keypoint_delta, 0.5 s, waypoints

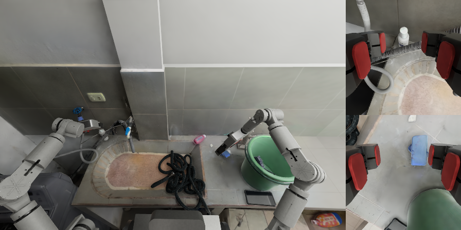R 362 966 606, -13 97 20, 84 0 54, 106. L -597 855 717, -16 78 60, 97 1 25, 85. Camera 1109, -1 71 70, 100 2 0

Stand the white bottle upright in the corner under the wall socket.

R500500500504500503496500498 L511470467496499499504500501
